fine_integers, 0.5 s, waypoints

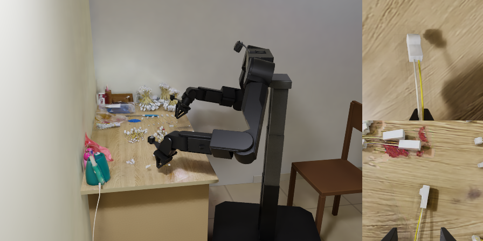R 444 -274 69, 49 21 -85, 38 -93 -1, 32. L 431 350 47, 41 -20 -89, -43 -90 1, 3. Camera 123 1777 798, 13 -93 -34, -99 -14 0
44368,-27421,6918,-28629,-5562,-8177,3244,43061,34960,4723,28795,-6418,7006,313

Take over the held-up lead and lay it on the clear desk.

44348,-27803,6780,-28723,-5524,-8101,3374,42660,35713,4469,28934,-6379,6867,0
